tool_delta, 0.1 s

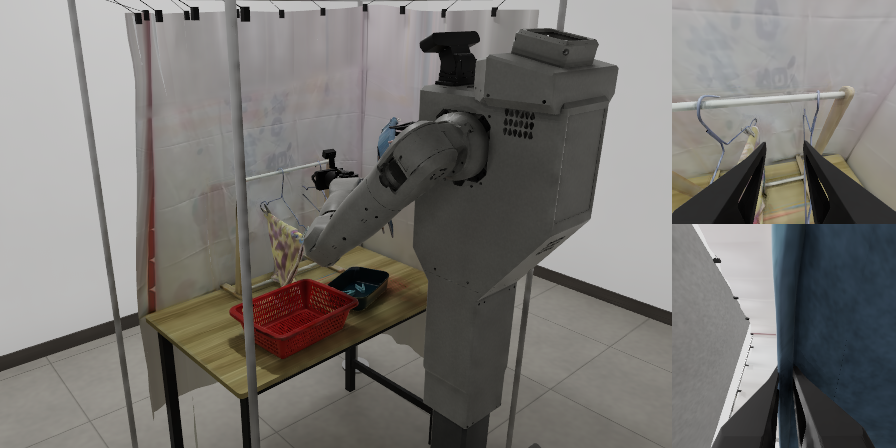R 189 385 1975, -97 -10 21, -9 99 6, 14. L -62 577 2080, -51 13 85, 85 -1 52, 44. Base. Camera 1005, 0 34 94, 100 0 0

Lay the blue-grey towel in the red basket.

R500500500500500500486 L522479483506506499502 B500500500
